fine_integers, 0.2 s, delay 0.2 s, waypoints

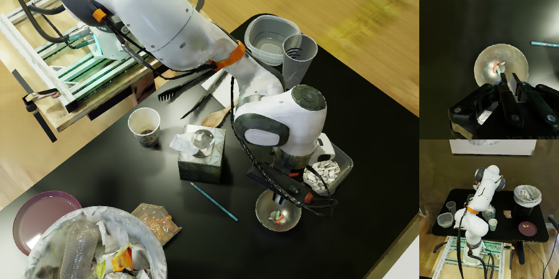R 682 14 117, 15 -19 -97, -96 -27 -9, 15. Camera 863 -366 1168, -35 30 -89, 64 77 0
68177,1423,11686,24344,-18558,3601,1460

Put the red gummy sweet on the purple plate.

69916,1005,8886,24246,-18093,3889,1493
